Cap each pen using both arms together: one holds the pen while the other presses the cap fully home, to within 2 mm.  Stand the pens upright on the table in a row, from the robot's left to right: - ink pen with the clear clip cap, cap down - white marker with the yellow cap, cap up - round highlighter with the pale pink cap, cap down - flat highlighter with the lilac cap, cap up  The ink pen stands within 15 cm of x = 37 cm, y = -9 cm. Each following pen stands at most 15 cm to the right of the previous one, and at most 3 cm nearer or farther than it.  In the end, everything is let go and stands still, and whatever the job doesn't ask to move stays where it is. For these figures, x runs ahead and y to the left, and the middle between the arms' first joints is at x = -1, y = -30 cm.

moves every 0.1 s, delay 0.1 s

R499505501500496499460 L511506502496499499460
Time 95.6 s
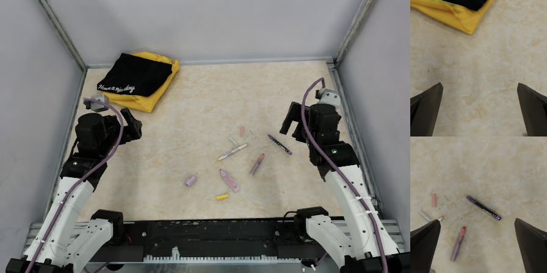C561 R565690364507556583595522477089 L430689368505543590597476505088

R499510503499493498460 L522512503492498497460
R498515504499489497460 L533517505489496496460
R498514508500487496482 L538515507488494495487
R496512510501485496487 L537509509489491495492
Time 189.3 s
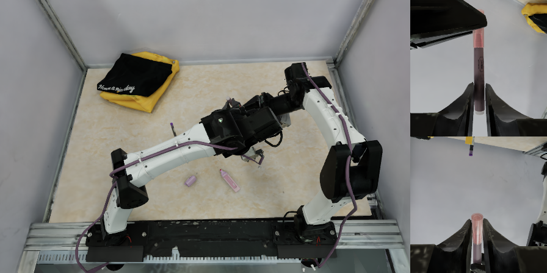C561 R519678372420559508501516401012 L513662369508560580411540479011

R502506500
R503506500498501498490
R503507500498501498490
R503506500498501498490
R503506500498501498490
R503506500498501498490
R503506500498501498490
R502506500498501498490
R502506500
R502506500
R502506500
R502506500
R502506500
R502506500498501498524
R502506500498501498524
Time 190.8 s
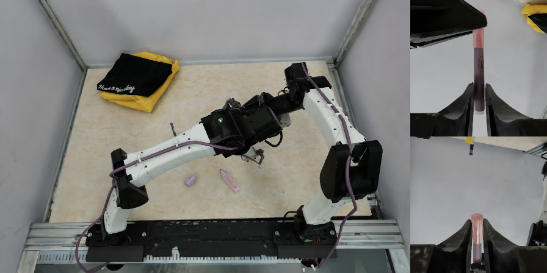C561 R518678372419558508501516401012 L513662369508560580411541479011

R509500499498501498522
R519501500498502495500 L496489501503499498490
R526501501500501492500 L495486503504498498490
R531499502504499491500 L496493505504498499490
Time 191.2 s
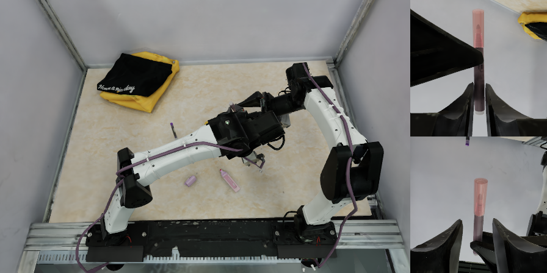C561 R519674370417555506501514401035 L515669369507564577409536479011

R529504500509494487500 L497499506503498500490
R526511498513490483500 L499505507503498502490
R525520497515488480512 L500506509503498502490
R527528498516487477512 L502509511502498502490
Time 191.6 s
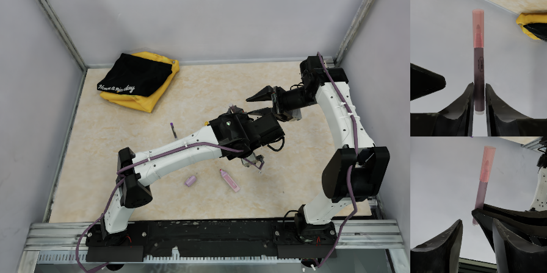C561 R525667369417556510506526404036 L515671369506565576409534478011

R530535499516487475509 L503513512502498503490
R532537500517487474500 L504515512502498504490
R533538500518487474500 L504515511502499504490
R534539499519486474500 L505514510502499504490
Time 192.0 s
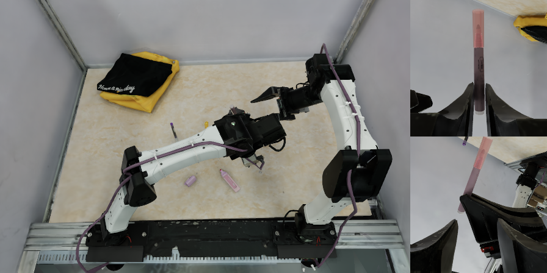C561 R530669366423563511521542411046 L516676371503566575408531477011

R535539498520486474500 L504513511502499504490
R535539496521486473500 L505513511501499504490
R536540494521486473500 L505513512501499504490
R537541496522487473500 L505511512502500503490
